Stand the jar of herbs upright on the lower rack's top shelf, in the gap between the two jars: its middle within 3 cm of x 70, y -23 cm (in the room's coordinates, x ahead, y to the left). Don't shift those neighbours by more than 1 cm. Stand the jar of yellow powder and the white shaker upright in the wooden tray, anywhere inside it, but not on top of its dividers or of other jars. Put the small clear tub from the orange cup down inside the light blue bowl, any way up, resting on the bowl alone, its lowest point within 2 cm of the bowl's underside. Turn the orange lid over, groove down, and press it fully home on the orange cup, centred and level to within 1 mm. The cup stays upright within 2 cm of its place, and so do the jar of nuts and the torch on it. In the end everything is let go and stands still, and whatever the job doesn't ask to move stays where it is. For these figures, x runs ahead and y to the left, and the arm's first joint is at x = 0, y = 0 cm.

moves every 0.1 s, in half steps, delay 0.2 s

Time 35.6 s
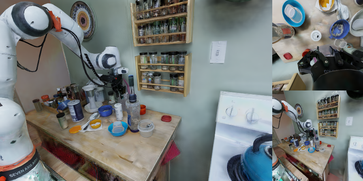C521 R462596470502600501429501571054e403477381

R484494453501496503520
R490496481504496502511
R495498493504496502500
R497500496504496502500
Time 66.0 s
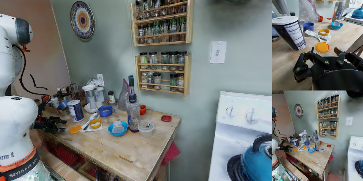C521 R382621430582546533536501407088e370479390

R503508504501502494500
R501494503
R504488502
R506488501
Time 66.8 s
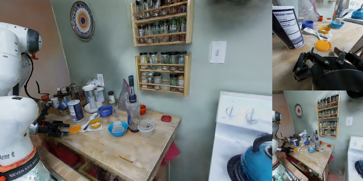C521 R384627431584543532536500407088e370486400

R502498496
R502498496
R502498496
R502498496
R502498496
R502498496
R502498496
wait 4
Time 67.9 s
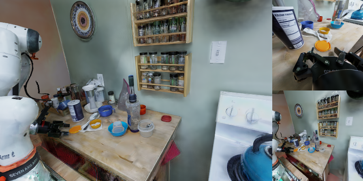C521 R384626431585542532535500406088e370486400

hold
R503504504
R508510506
R513514509
R516516513
R517516516
R517518518
R519518519
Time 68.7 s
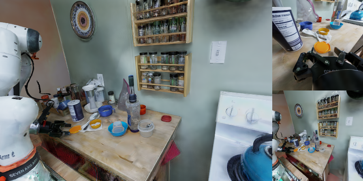C521 R387626431586541531534500406088e371486400

R520518518500496504500
R521520516500496504500
R522520514497496505500
R517520511497496505500
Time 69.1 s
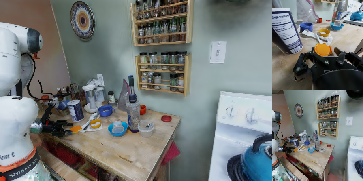C521 R390626433586540531534500406088e371486400

R509520509496496507500
R502520508496496507500
R499520506498496508500
R499518506496496507500
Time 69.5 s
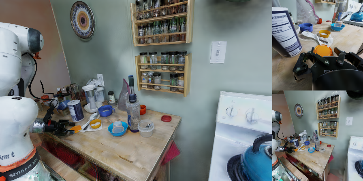C521 R393626434586539531534500406088e372487400

R499518506496496507500
R502514505497498505500
R501510503
R499506502
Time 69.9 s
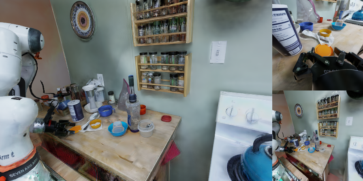C521 R393628434585541532535500406088e373487400

R497504501
R496502500
hold
hold
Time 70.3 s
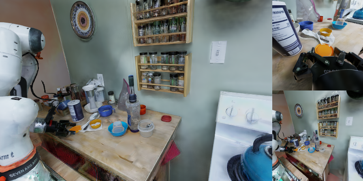C521 R393628435585542532535500406088e374487400

hold
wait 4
R498502499500500500460
R498502499500500500460
R498502499500500500460
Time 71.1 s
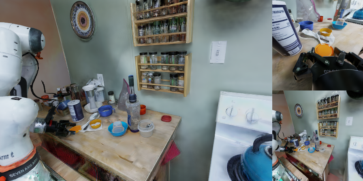C521 R393628435585542532536500407087e374487400

R502504496500502500460
R502482492498502504460
R504462488496502507460
R501440485495506518490
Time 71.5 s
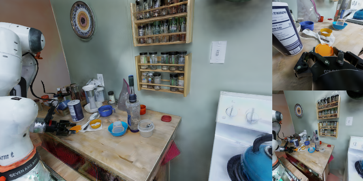C521 R392628435584542533536500407079e373487400

R503416481495510527490
R501408485496518541490
R500406487498524551490
R497410489500532564490
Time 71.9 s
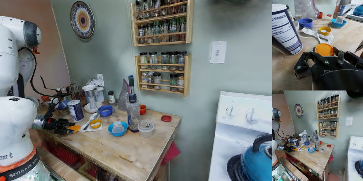C521 R390625433580553527533499405079e375480391

R494416490501536571490
R492422494502538572490
R491430495504538573490
R486440497506538574490
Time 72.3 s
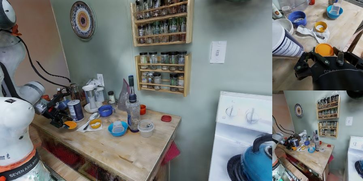C521 R387617432561579510514501401078e375468366

R480450496509538577490
R471462496513538577490
R463472496517538577490
R461484497521536575490
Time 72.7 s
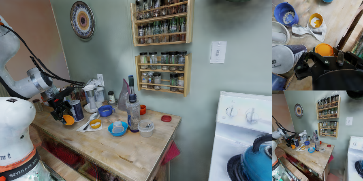C521 R385610433526596500491502400078e376466349

R458490498523536571490
R460496499525534563490
R460498499523530558490
R462498500523528551490
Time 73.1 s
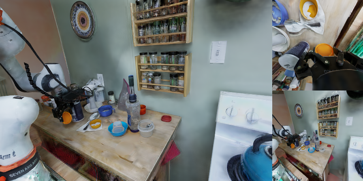C521 R381608434493600507473504404078e383466343

R462496500520524547490
R462496500519522544490
R461494502519520544490
R460492503518520543490
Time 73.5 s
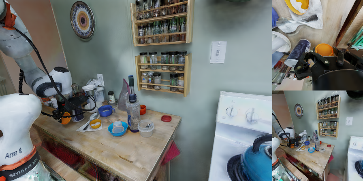C521 R378610435470593520456506410078e393466343

R460492503518520543490e602532491
R460496506517518541490e599534501
R464500512517516536490
R472512514513512527490
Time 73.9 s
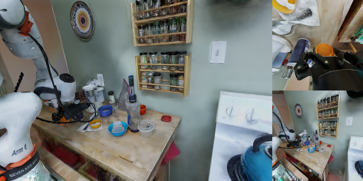C521 R375611435454583532445502416078e406469345

R476524515510508519490
R481516515508504511490
R484506514505502507490
R487498516503502506490
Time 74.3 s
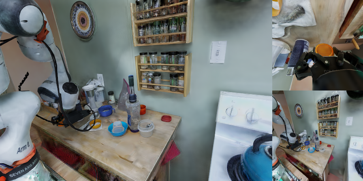C521 R373615435447575539440500420078e415473349

R490494515502502505490
R491494513
R492494511
R491496509
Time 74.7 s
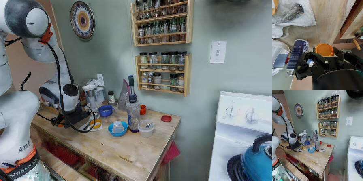C521 R372615435447575540440500420078e416473351

R493496505
R494496503
R495496502
R496496503
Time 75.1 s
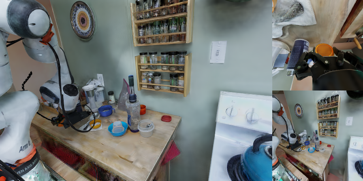C521 R371615436446574540440500420078e417474352

R497498501
hold
hold
hold
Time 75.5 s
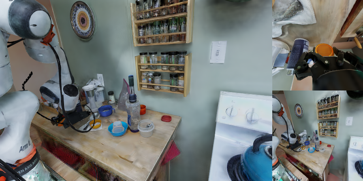C521 R371615436446573541439499420079e417474352

hold
R509502491500486500490
R517504484500474500490
R526512477498468499490
R529522468496470498490
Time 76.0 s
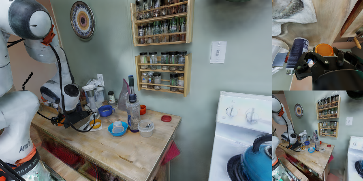C521 R371614437444572540443501418079e417474352

R523534469493480496490
R516538479493488496490
R509540487494492494490
R506540494496494495490e520516543
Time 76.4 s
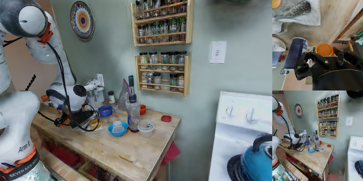C521 R374616434438571534453501412079e416473352

R506536497496496495490e536522531
R513534498
R517530498
R521528495
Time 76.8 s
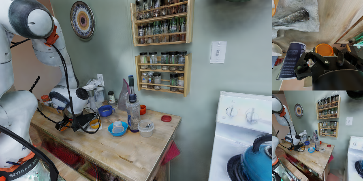C521 R374622433438572530456499410079e418475358

R525530486e562536490
R528532481498498495490e560536485
R528530481498498495490
R529530479496500495490
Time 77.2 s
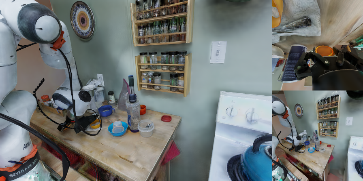C521 R377624433437571531456500410079e423478359

R531530480497500494490
R534528479498498492490e539526482
R535528482498498492490e541528479
R535526482497498494490
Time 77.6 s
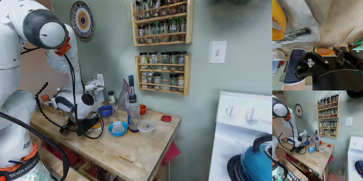C521 R380627431437571531455499411079e428481357

R527520487
R520512493498502495490e522516485
R519512494497502494490e516510488
R519512494498502492490
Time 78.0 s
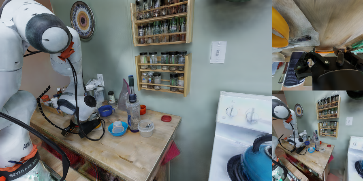C521 R382629429436571530457500410079e432483356

R519512494498502492490
R519512494498502492490
R519512494498502492490
R519512494498502492490
